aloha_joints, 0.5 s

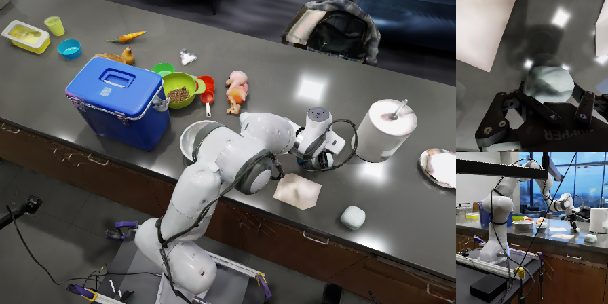R joints -17 32 -14 -107 -4 153 42, 591 -373 14, 11 -25 -96, 92 39 1, 88. Camera -138 -203 1141, 49 16 -86, 32 -95 0
[-0.299, 0.566, -0.247, -1.868, -0.064, 2.667, 0.729, 1.00]

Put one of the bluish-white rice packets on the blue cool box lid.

[-0.300, 0.566, -0.245, -1.866, -0.063, 2.667, 0.722, 0.35]
